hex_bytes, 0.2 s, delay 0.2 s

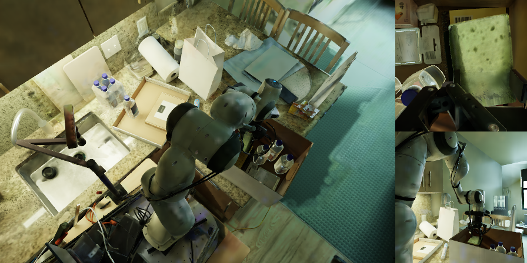R 248 1123 552, -17 96 -21, -82 -2 58, 62. Camera 1489, 1 89 46, 100 -1 0

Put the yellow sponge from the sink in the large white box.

7F17FEA18800800800BA5
